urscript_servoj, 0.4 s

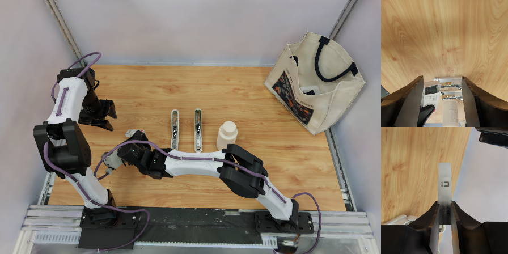R joints 75 128 99 -5 34 -64, 270 220 140, 71 51 -49, 44 22 87, 15. L joints 10 101 89 -77 0 -75, 316 325 153, -1 -1 -100, 100 -8 -1, 49. Camera -174 10 970, 50 2 -86, 2 -100 -1
servoj([1.3037, 2.2382, 1.7217, -0.0917, 0.5924, -1.1220]) # right
rq_move(213) # right
servoj([0.1689, 1.7646, 1.5502, -1.3496, 0.0051, -1.3140]) # left
rq_move(119) # left

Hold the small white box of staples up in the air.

servoj([1.2541, 2.3072, 1.9731, -0.5889, 0.4024, -0.7483]) # right
rq_move(220) # right
servoj([0.1618, 1.7633, 1.5521, -1.3511, 0.0025, -1.3094]) # left
rq_move(122) # left
